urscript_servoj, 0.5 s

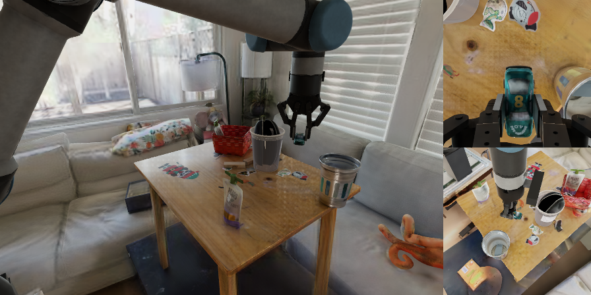R joints -203 -55 69 -104 -90 -50, 717 -163 180, 0 -1 -100, 44 -90 1, 24. Camera 138 -461 398, 64 67 -38, 72 -70 -2
servoj([-3.5484, -0.9661, 1.2035, -1.8134, -1.5718, -0.8670])
rq_move(182)

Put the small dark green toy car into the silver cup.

servoj([-3.6645, -0.8215, 0.9742, -1.7223, -1.5664, -1.1101])
rq_move(255)
